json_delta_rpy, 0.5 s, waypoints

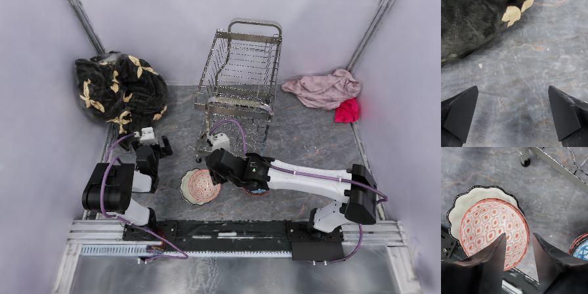R 173 55 179, 57 46 -68, 50 -85 -16, 32. L 355 320 69, 96 13 -24, 14 -99 4, 88. Camera -168 16 955, 49 3 -87, 1 -100 -3

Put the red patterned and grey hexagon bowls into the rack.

{"right": {"position": {"x": 3.1, "y": -5.3, "z": -52.2}, "rotation": {"roll": 1.6, "pitch": -2.3, "yaw": -0.7}}}
